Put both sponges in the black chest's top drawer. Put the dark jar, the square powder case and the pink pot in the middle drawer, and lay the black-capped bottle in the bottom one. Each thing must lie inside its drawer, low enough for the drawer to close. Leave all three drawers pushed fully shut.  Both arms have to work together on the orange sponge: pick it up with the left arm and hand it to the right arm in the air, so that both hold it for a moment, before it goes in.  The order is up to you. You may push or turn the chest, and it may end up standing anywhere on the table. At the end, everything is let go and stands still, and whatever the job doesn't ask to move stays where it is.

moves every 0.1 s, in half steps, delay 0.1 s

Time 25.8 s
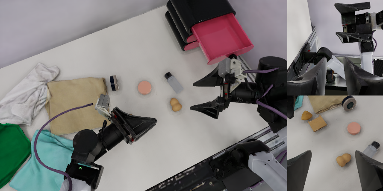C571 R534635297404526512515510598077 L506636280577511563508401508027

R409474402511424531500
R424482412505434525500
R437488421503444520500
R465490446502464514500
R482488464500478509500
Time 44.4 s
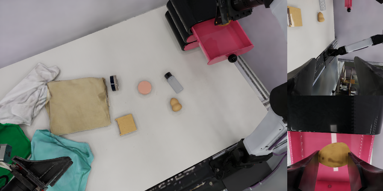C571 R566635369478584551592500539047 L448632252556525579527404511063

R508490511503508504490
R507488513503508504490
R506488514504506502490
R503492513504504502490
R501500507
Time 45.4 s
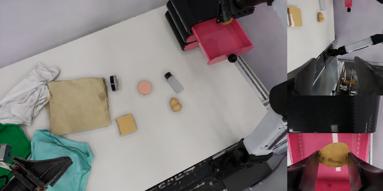C571 R567634370479583552594501535047 L448632252556525579527404511063

hold
R509516505504500500490
R518534509
R517554506
R513552502507498499490
R501532503511496501490
R496512503513496500490
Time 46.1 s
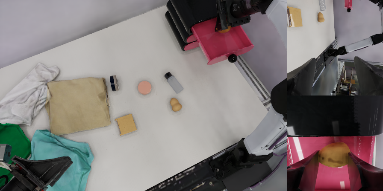C571 R570646369481586547594503533047 L448632252556525579528404511063

R495492504515496501490
R496502498509496500490
R497502496507496499490
R496500494504496500490
R498500490503496499518
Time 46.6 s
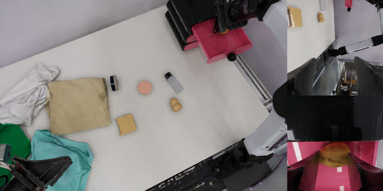C571 R570648371480583552594502533047 L448632252556525579528405511063

R499502488501496498518
R499502488501496498515
R500494491
R498488495
R500488496
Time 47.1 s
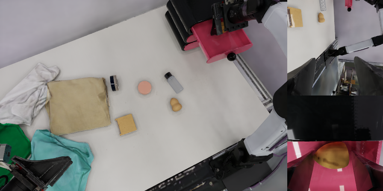C571 R570650370480584551594502534063 L448632252556525579528405511063

R499488497
R499460493498498499500
R500432487494500499500
R491406461494502499500
R479396440494504499500
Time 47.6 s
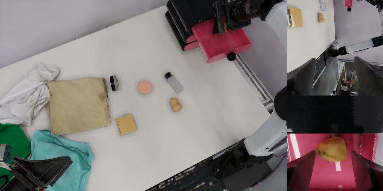C571 R570643369480583552594501535063 L448632252556525579528405511063

R463438389486504497500
R446460355482506495500
R434482336483506498500
R435504329479510496500
R435532346479514496500
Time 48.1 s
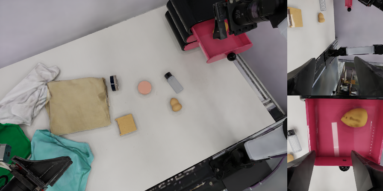C571 R562630349480584551593499537063 L448632252556525579528405511063

R432552362479516496500
R424584380481516497500
R421598396485516499500
R418614420489516499500
R416618441495516502500
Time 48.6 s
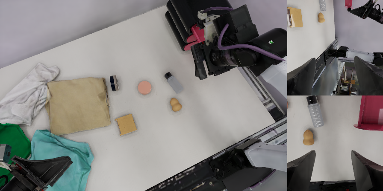C571 R547641320482589542592500539063 L448632252556525579528405511063

R414624454496516503500
R415626456498516504500
R425612462498514499500
R437606465496510495500
R461570484497510496500
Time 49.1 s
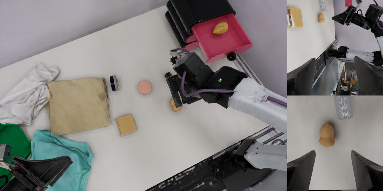C571 R532665305484592536592501539063 L448632252556525579528405511063

R479540498499512497500
R492520507501512498500
R496514507500510496500
R501516503498508495500
R502516501499508493500
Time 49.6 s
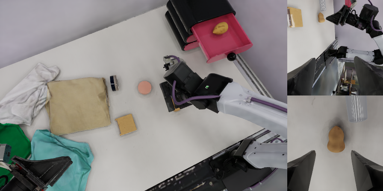C571 R529669305483591537593502537063 L448632252556525579528405511063

R502514501498506495500
R500508500
hold
hold
hold
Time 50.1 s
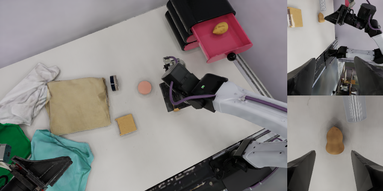C571 R530671305487592537594500534063 L448632252556525579528405511063

hold
R495524506502496501500
R491548513503494504500
R495562511504494502500
R504566505500494500500
R507552504500494500500
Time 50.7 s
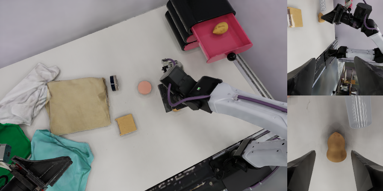C571 R529677305487592537594500534063 L448632252556525579528405511063

R506538505500494500500
R504526502500494500500
R506518501
R507512499
R508510497
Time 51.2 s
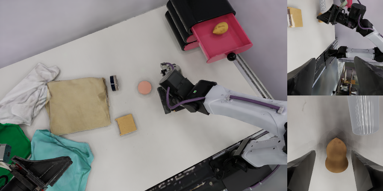C571 R528682306486592538594500535063 L448632252556525579528405511063

R511510497
R512512495497496496500
R512510495
R508506497
hold
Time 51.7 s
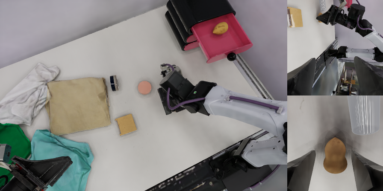C571 R529683305486592537593499537063 L448632252556525579528405511063

hold
hold
hold
hold
hold
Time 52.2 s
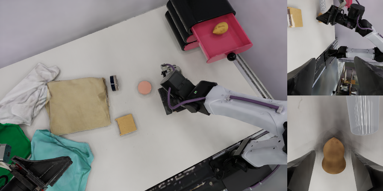C571 R530683305486592537593499537063 L448632252556525579528405511063

R500500500500500500460
R500500500500500500460
R500500500500500500471
R500500500500500500495
R500500500500500500495
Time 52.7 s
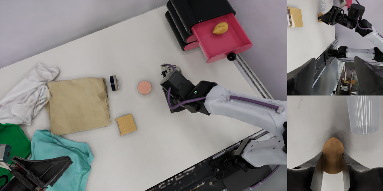C571 R529683305486592536593499537029 L448632252556525579528405511063

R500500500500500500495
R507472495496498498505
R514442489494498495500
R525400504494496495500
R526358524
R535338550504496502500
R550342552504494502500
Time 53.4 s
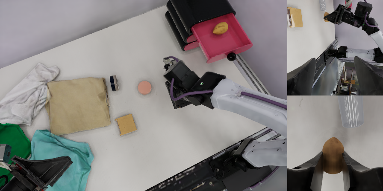C571 R532671308487593535593499537029 L448632252556525579528405511063

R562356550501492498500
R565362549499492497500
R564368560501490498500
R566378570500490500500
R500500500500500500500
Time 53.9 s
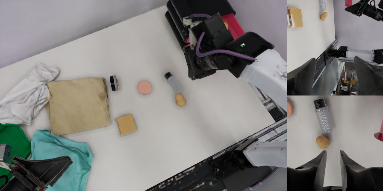C571 R542644325484590541594501535024 L448632252556525579528405511063

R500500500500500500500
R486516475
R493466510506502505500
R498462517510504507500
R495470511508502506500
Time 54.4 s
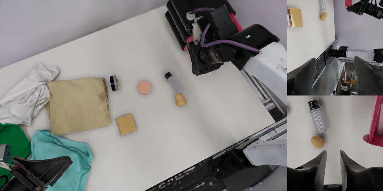C571 R543644326485591539593500536024 L448632252556525579528405511063

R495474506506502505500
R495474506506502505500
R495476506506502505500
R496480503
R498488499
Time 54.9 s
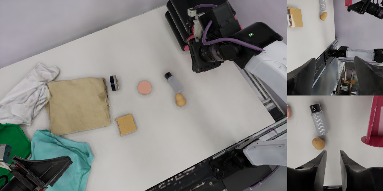C571 R543642327484590541593500536024 L448632252556525579528405511063

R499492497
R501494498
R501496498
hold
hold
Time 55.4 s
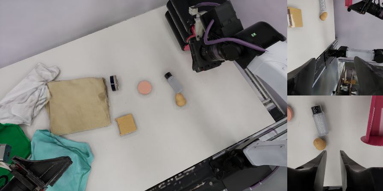C571 R543641327483589542594501535024 L448632252556525579528405511063

hold
hold
R491512500509496505539
R479520501521490511539
R471542487534484517529
R463560476542478519500
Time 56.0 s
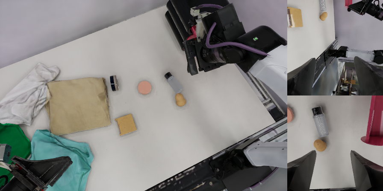C571 R543642326481587546594502535062 L448632252556525579528405511063

R451572468549472523500
R445570472554468526500
R447570475556470526500
R449566476557472525500
R457560478548476520500
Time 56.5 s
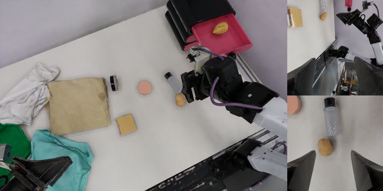C571 R539659314463572558587505549063 L448632252556525579528405511063

R468558479538478513500
R478530495529488510500
R483510507521492506500
R486494513516496504500
R492496512513496500500
